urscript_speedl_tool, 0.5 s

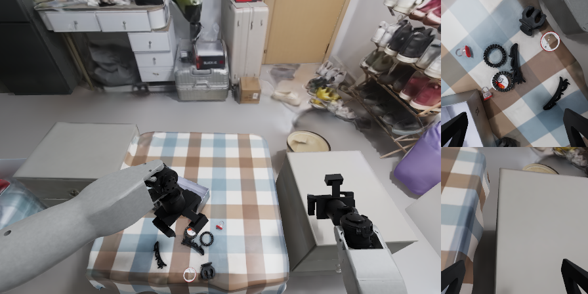R 354 642 378, 9 58 81, 99 -15 0, 90. L -101 635 282, 17 98 -8, -62 4 -79, 89. Base. Camera 830, 1 73 68, 100 -2 0

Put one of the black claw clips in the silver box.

speedl(in_tool([0.000, 0.000, 0.000, 0.00, 0.00, 0.00]), a=5) # right
rq_move(2) # right
speedl(in_tool([0.159, 0.062, 0.171, -0.15, -0.32, 0.92]), a=5) # left
rq_move(7) # left
set_base([0.000, 0.000, 0.000])
